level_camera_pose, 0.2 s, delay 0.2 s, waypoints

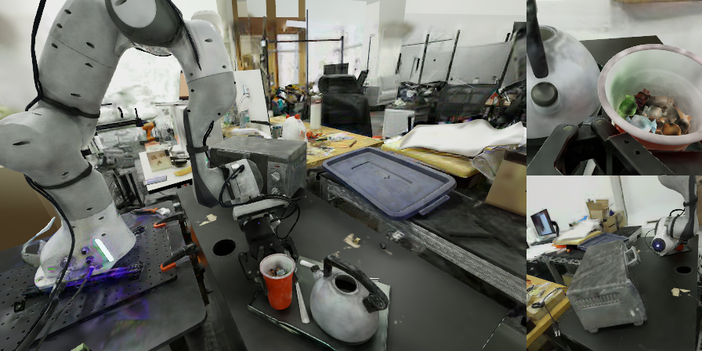R 4 426 333, 33 34 -88, -94 0 -35, 67. Camera 485, -3 42 91, 100 8 0
R501606333533534412406500465067

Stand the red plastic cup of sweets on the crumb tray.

R501609333531532411406500467089
